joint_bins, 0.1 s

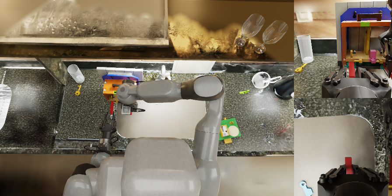R joints 44 81 -85 98 12 2 -68, 368 79 81, 1 0 -100, 4 100 0, 16. L joints -68 74 157 -138 -6 11 -16, 347 190 112, 97 -2 -26, -2 -100 0, 31. Camera 50 -5 1217, 33 -1 -94, 1 -100 1

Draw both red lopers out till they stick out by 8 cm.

128 128 128 129 128 127 128 18 128 128 128 128 128 128 128 90
